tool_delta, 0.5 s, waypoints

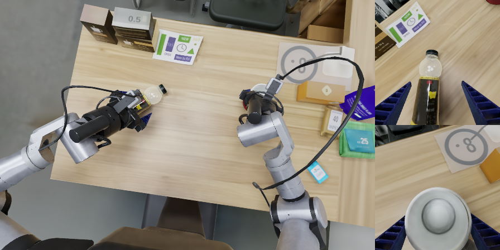R 284 814 200, 28 76 58, 89 1 -45, 90. L -163 769 158, 48 73 48, 62 10 -78, 90. Camera 908, 0 99 11, 100 0 0

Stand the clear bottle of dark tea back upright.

R499502501499500500460 L503473514490435506502
